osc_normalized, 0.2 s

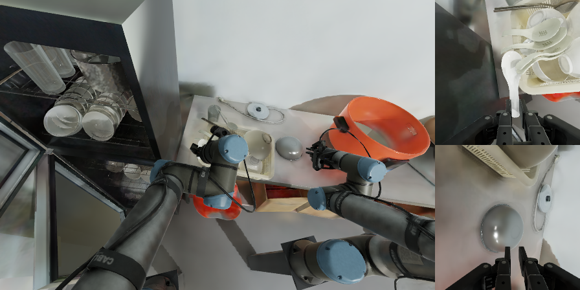R 431 -464 160, 71 -3 -71, 71 -4 71, 16. L 455 78 205, 48 18 -86, -43 -80 -41, 15. Camera 88 148 838, 53 -20 -82, -20 -97 10

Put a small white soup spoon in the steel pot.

[0.000, 0.000, 0.000, 0.000, 0.000, 0.000, 0.64, -0.017, 0.035, 0.050, -0.107, -0.026, -0.022, 1.00]
